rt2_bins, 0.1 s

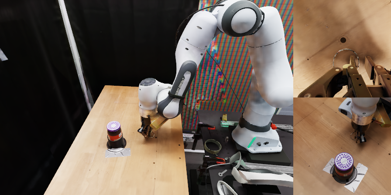R 508 40 13, 0 0 -100, 53 85 0, 22. Camera 413 676 730, 13 -80 -58, -99 -16 0

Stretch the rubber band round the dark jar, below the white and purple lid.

0 127 128 127 128 128 128 199
